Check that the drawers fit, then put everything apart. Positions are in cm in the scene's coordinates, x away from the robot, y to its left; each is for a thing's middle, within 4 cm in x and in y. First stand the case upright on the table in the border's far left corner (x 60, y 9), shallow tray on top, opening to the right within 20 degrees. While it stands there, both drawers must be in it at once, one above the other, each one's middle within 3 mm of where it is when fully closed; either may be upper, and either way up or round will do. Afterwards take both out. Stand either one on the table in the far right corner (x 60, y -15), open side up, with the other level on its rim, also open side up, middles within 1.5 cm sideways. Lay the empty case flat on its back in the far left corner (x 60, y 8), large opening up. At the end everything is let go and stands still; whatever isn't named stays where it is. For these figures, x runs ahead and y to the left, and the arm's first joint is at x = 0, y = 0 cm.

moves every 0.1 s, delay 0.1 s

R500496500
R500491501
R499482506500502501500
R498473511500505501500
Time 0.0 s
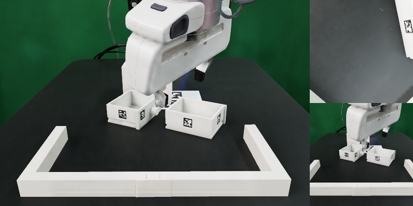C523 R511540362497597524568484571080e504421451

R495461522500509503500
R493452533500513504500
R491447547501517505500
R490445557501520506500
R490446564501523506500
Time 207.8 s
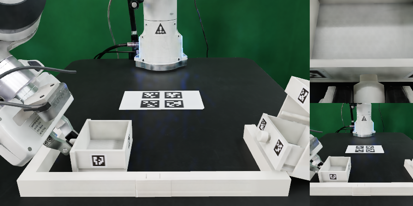C523 R465564358566575500498502400018e478447437

R494505500
R495505500
R496505500
R496504500
R497503500
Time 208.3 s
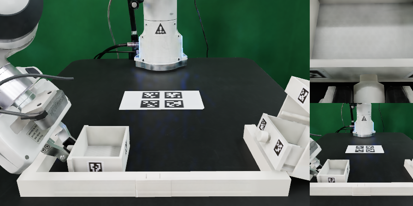C523 R464566358566575500498502400018e477449436

R498502500
R498500500
R498499501
R498499501
R498499501
R498499501
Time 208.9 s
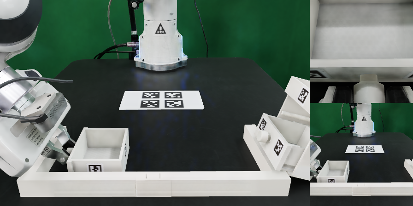C523 R464567358567575501499502400018e477450436

hold
hold
hold
hold
hold
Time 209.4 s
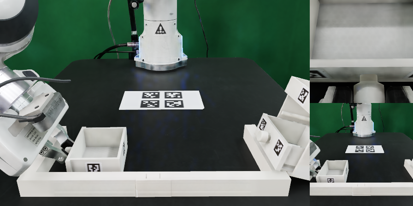C523 R464567359567574501499502400018e477450436

hold
R501500499499501500522
R501500499499501500522
R501500499499501500517
hold
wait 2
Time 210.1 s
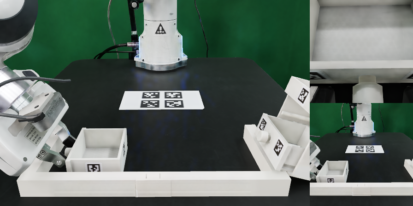C523 R464566358568574500499501400039e477450436

hold
hold
hold
hold
hold
hold
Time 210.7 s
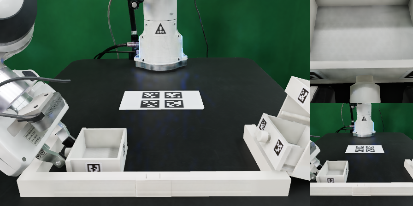C523 R463567358567574500499501400039e477450436

R501500502
R502500502
R502500502
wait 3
R501498500
R501498500
R500498500
R500498500
R500498500
R499495500
R499492501
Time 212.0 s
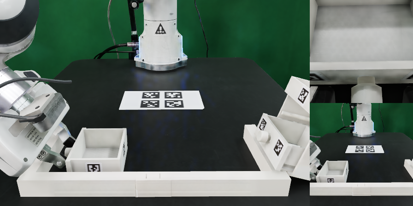C523 R464566358567574500499501400039e477449436

R498484501
R498478501
R503469502
R509463504
R523462505
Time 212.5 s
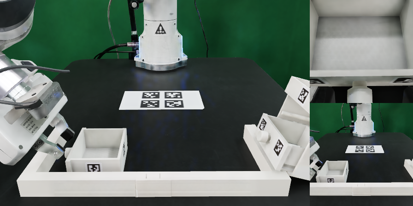C523 R464559357567574498499498400039e479445438

R535463506504500500500
R544471506504500501500
R549478506503500502500
R549485505503501503500
R534491504502502502500
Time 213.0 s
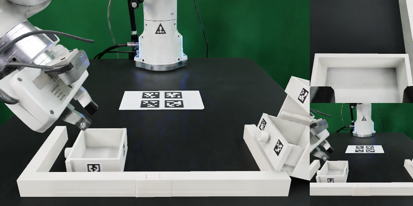C523 R481548358566575500501500400039e486434442

R533493503502502503500
R533494502502502503500
R539493501502502504500
R533494500501502503500
R536493500501502503500
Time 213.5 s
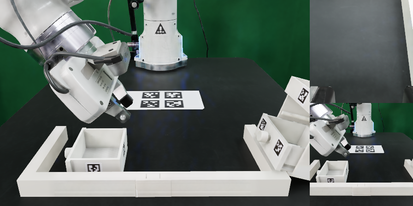C523 R495547358563578500501500400039e493429444

R538493500501502504500
R542493499501502504500
R534494499501502503500
R536494499501502503500
R537493499501502504500
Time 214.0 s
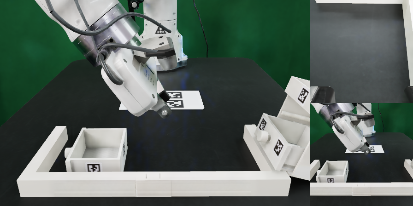C523 R509545359560580500501499400039e500426446

R542493498501502504500
R535493498501502504500
R537493498501502504500
R536493498501502504500
R536494498501502503500
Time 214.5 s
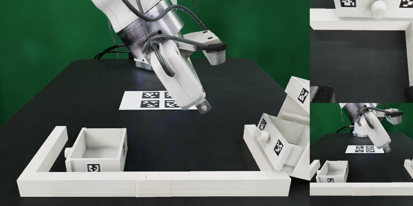C523 R524544359555583500501499400039e505424448

R529494497501502503500
R525495497501502502500
R520495497
R518496497501502502500
R516496497
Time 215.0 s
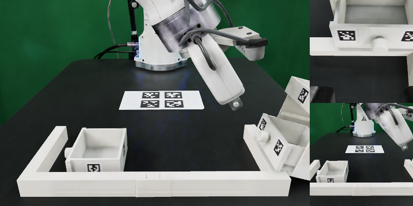C523 R533543359553585499500499400039e509423449

R514496497
R511496497
R509496497501501502500
R509496497
R510496497
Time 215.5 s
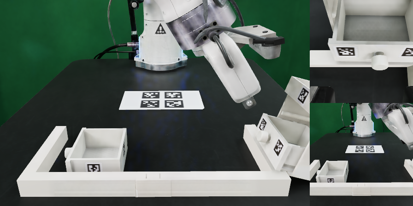C523 R537542359553585499500499400039e511423449

R510496497
R507497497
R504497497
R501498497
R501498497
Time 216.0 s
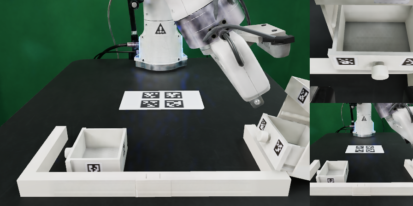C523 R539542359552585499499499400039e512423449

R501498497
R500498497
R500499497
R499500497
R499500497
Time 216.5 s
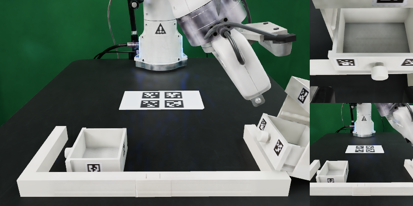C523 R539541359552586499499500400039e512423450

R499501497
R500501497
R500501498
R500502499
R500502499
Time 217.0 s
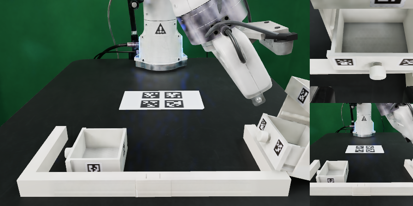C523 R539541358551586499499500400039e512423449

R500502499
R500502499
R500504499
R501506498
R503510497
R504514496
R506520494
R507525492
R508527491499501500500
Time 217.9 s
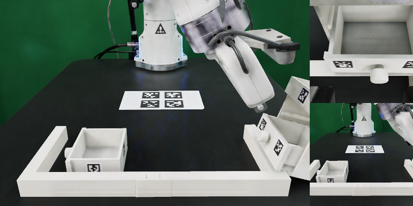C523 R541545358551586501499501400039e512425447

R508527491
R507521492
R506517492
R505514493
R504512494
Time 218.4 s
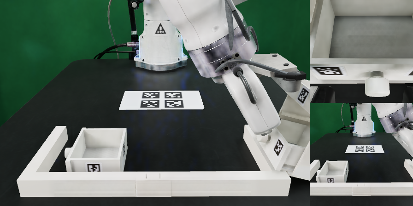C523 R543553356550587501500502400039e513430443

R504508495
R503508496497501499500
R503509496497501499500
R503508497497501499500
R503508497
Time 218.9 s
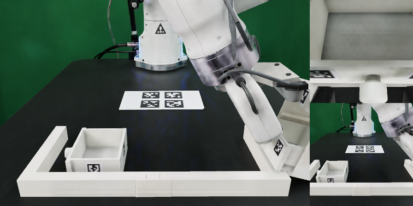C523 R543556355549587501499501400039e514432441

R502508497498501498500
R502507497498501498500
R502506497497501498500
R502504497497501498500
R502503497497500498500
